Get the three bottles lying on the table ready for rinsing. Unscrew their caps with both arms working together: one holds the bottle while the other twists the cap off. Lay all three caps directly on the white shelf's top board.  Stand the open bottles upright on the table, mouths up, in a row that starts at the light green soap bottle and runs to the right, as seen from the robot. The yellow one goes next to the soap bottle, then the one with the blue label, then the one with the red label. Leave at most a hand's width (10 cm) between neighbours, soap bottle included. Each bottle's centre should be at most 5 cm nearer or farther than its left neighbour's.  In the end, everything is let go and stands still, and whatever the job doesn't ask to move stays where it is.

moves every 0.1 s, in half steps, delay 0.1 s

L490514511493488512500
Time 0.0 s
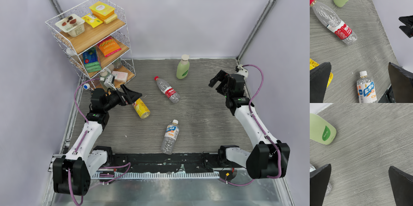C560 R584688388513545588588536469088 L472681368568517572558428462088

L478530521488478522500
L471538533481466536500
L468532542477462546500
L469522548477460553500
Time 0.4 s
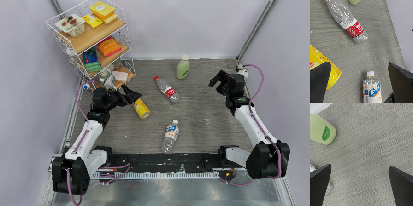C560 R584688388513545588588536469088 L470686370558528576567431474088

L465524549475458554500
L463528543474456555500
L461530539472456556500
L463528538473456558500
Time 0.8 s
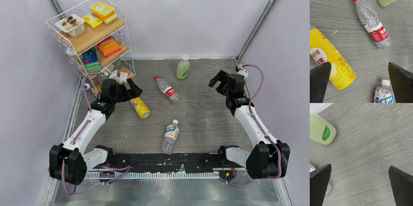C560 R584689388513545588588536469088 L468690378533552578586449498088

L463524538475456557500
L462522537475456557500
L461520532474456555500
L464516533476458551500
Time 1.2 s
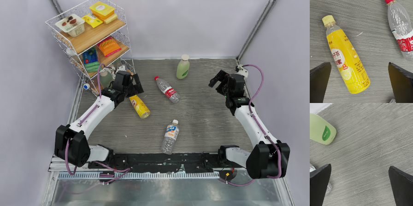C560 R584689388513545588588536469088 L467694384508567574594471516088

L470514531476460548500
L481510526482470538500
L491504523485478529500
L491498508493486519500
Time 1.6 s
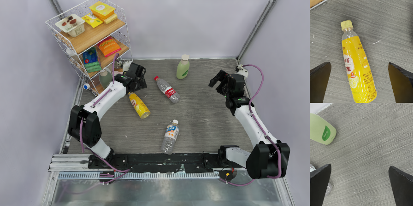C560 R584689388513545588588536469088 L466699391482575564595495532088

L491490501496490512500
L491488497501494509500
L494486499502494506500
L498486501503496505500
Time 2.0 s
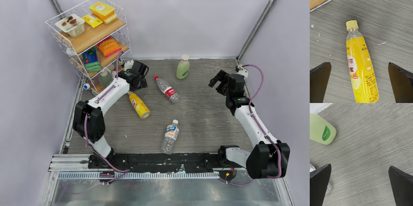C560 R584689388513545588588536469088 L465699391478576562594499535088

L498486501503496505500
L499488503
L498492501
hold
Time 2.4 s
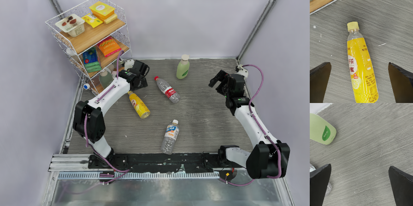C560 R584689388513545588588536469088 L465697391475574562593501536088

hold
hold
hold
hold
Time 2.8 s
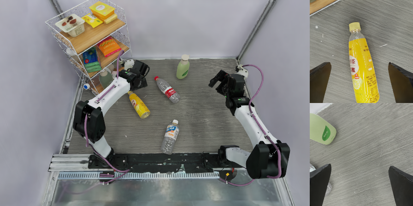C560 R584689388513545588588536469088 L464697391474574562593501537088

hold
L510514486487498491500
L517526470475496483500
L526544455457494473500
L531558442443492467500
L530564436436490463500
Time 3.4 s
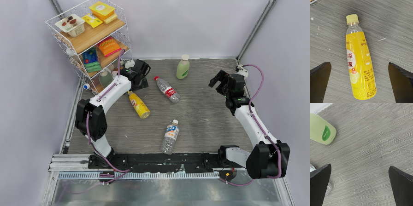C560 R584689388513545588588536469088 L467700389478581555592500538088

L529566431430488462500
L526564433430486462500
L527558435433486462500
L528560439438488463500
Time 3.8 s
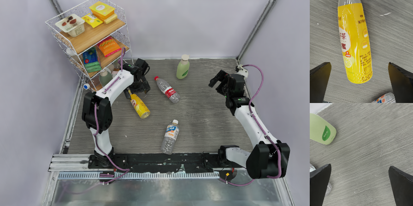C560 R584689388513545588588536469088 L471711382489596524589499545088

L525560443445488466500
L523562454454490470500
L521566463460490476500
L514574470471492481500
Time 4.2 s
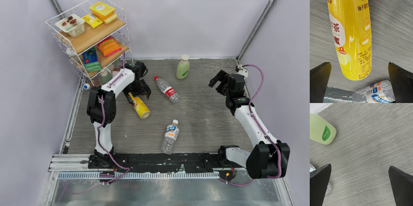C560 R584689388513545588588536469088 L474719378498600506587499549088

L508584471480494487500
L500576471485496491500
L499562477488496493500
L502538484491496494500
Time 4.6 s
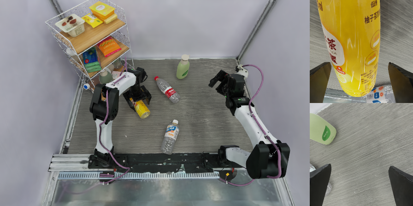C560 R584689388513545588588536469088 L474731375500600496587502550088

L503522486493496493500
L503514486493496493500
L499510484491496494500
L498510482491496494500
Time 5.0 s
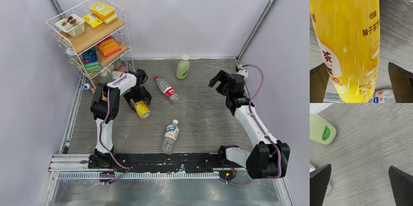C560 R584689388513545588588536469088 L475732376501600498586501551088

L499510479491498494500
L498508482491498494500
L498504489494498494500
hold
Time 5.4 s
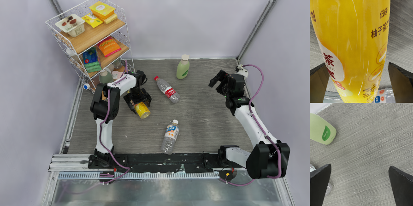C560 R584689388513545588588536469088 L474734373503600494586501552088

hold
hold
hold
hold
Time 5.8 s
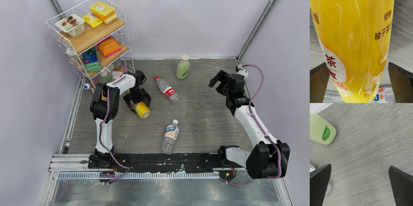C560 R584689388513545588588536469088 L474734373504600493585500552088

hold
L500498500501502502460
L500498500501502502460
L500498500501502502460
L498498501501500502460
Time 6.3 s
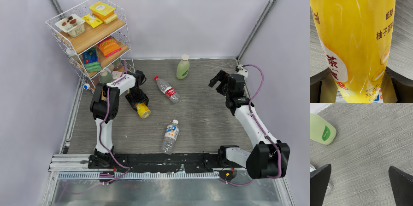C560 R584689388513546588588536469088 L474734373504600493585500552057

L498498501501500502460
L498498501500500500460
L499482498
L496466498498502501490
R483494499504486500500 L504444502507510496490
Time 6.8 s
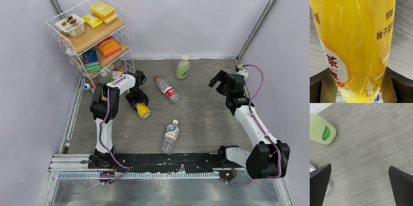C560 R584689388513546588588536469088 L474734373504600493585500552057

R466490498510472501500 L511422510515518490490
R442484492516454499500 L525416517532530479490
R426474485525440498500 L535410521544540472490
R421460484535434499500 L548416519554548465490
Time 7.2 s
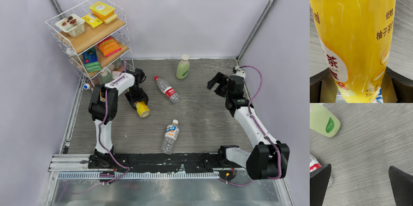C560 R580691386502546589590537478088 L474728373506600497589496546057

R418454484539430498500 L555432512557554463490
R418452484539430498500 L565444508559558462490
R417452482539428498500 L570448512562560460490
R418454479541430497500 L570444517567560459490
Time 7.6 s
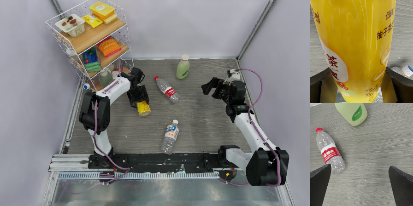C560 R569689382472535589591540513088 L480720372524596517594473519057

R418456476541430497500 L572438520570560457490
R419456474541430497500 L574432519572562456490
R421456473542430499500 L577428520572562453490
R422462472541430497500 L577428517572564453490
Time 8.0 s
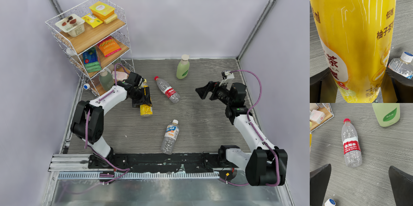C560 R558686379445522581581537545088 L486716370545584531589457487057

R426470469539430498500 L577426512572564453490
R426470467539430498500 L576422511575564454490
R425470465539430498500 L576418508577564453490
R426472462539430498500 L574414505578566452490
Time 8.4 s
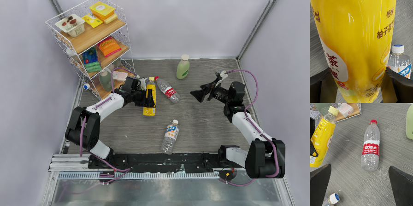C560 R550684377426513566566532567088 L492713369564569535576450459057

R425472460539430498500 L573412503577566450490
R423468462539428498500 L570410498577566450490
R427462464542430499500 L566408496578564452490
R428454470543430501500 L561412494578564452490
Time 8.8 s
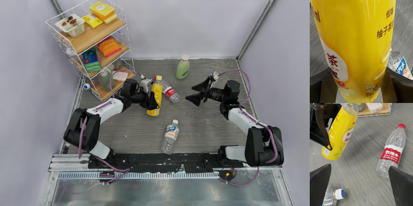C560 R541686372410508542542526587088 L499708368583546530552452429057

R431456471544432502500 L557420492577564453490
R431462473540438503500 L552430488575564454490
R433468477535446503500 L550438482572564456490
R430470483530458502500 L546442480568560458490
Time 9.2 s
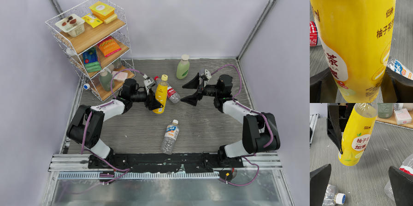C560 R530683369401502514514514598088 L507701367596522516522468408057

R429472489527468502500 L542444480568558461490
R426476495520480501500 L535452487558546468490
R423480499514488500500 L527456494549536473490
R425486501508496502500 L522458500537524481490
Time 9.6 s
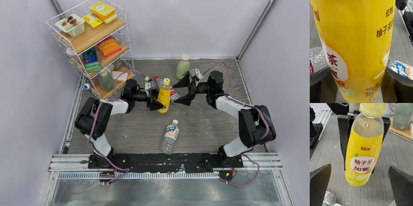C560 R518681366400501496496504600088 L512699366600505496497487401057

R425488505506500501500 L516460502529514486490
R438490504506500501500 L512466500520510490490
R448486505506500501500 L510474501516508492490
R469482508507500503500 L510476501515506493490
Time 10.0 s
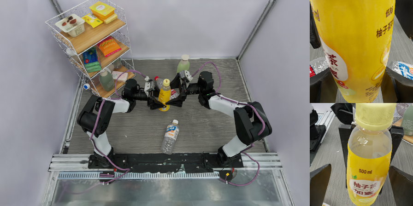C560 R508682365400502493493505600088 L512697366600502493493494400057

R482482509507502503500 L510478501513506494490
R490484511506502501500 L510480501511506495490
R490482511507502503500 L510482501508506495490
R492482510507500503500 L507488500507504496490
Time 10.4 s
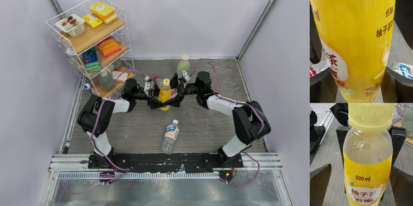C560 R507681365400502494494504600088 L513695366600501491491498400057

R491484508506500501500 L503496498
R493486507
R495492503
hold
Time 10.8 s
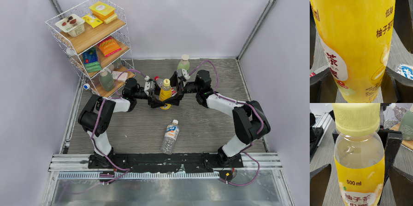C560 R506679366400501494494501600088 L514694366599499490490502401057

R500504500
R499504498
hold
hold
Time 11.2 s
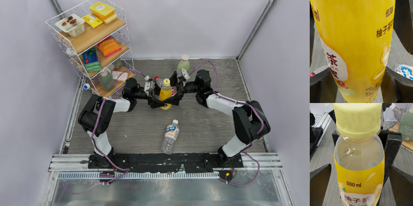C560 R506679366400501494494501600088 L514694366599499490490501401057

hold
R501500502500500500460
R501498502501500502460
R500498500501500502460
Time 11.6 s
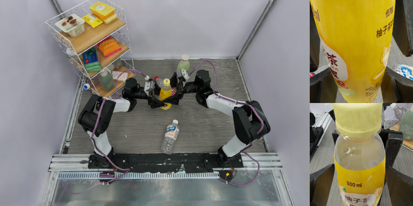C560 R506680366400501494494502600068 L514694366599499489489501401057

R502498499501500502460
R502498499501500502460
R502498499501500502460
L500502500498500501531
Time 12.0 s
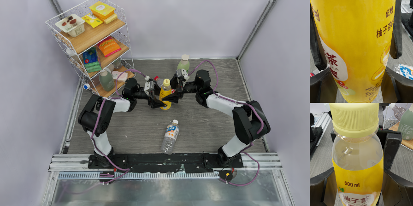C560 R506680366400501495495502600058 L514694366599499489489501401057

L500502500498500501531
L500502500498500501529
hold
R502506499
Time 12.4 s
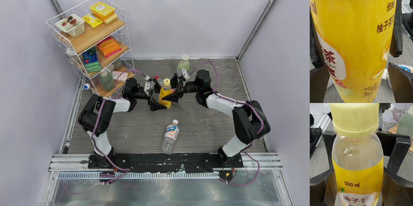C560 R506679366400500495495500600058 L514694366599499489489500401087

R502508499
R502508499
R501508497 L486498497500502500500
R501508497 L472496494500504500500
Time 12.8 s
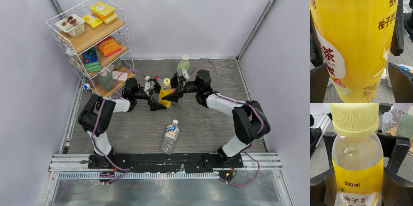C560 R506678366400500495495500600058 L513694366599500489489499401087

R501508497 L453488497
R502506499 L436478496498504501500
R502504499 L432452501498502501500
L438430500498502501500
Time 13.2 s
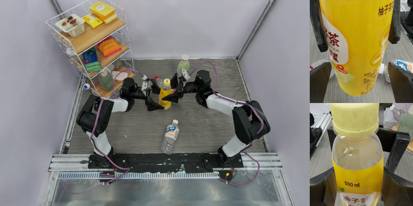C560 R506679366400500495495500600058 L508694366599500489489497401087

L461410494499502503500
L476396499499502503500
L494390502503500505500
L503396501503498508500
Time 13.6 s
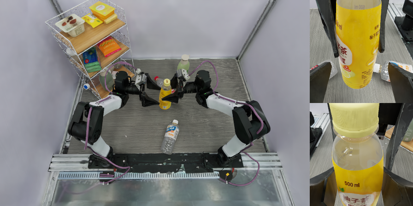C560 R506679366400500495495501600058 L503681367599501490490497401087

L515412497501498513500
L524424497499496517500
L537434491499498520500
L542440487500498522500
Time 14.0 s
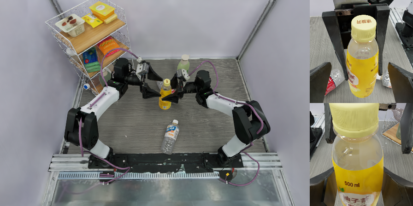C560 R506679366400500495495501600058 L506665368599505491491500400087

L534448490501498516500
L528458496500500512500
L516490502497500509500
L507506507495498508500
